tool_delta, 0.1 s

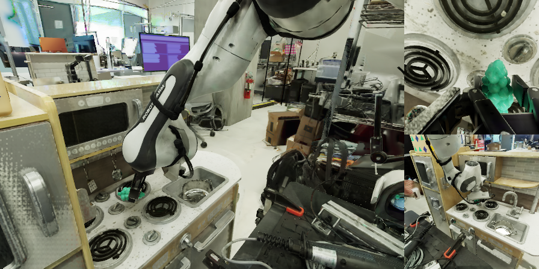R -209 447 566, -35 93 9, 2 10 -99, 38. Camera 529, 1 37 93, 100 -3 0

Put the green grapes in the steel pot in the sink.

R553485467496511500482
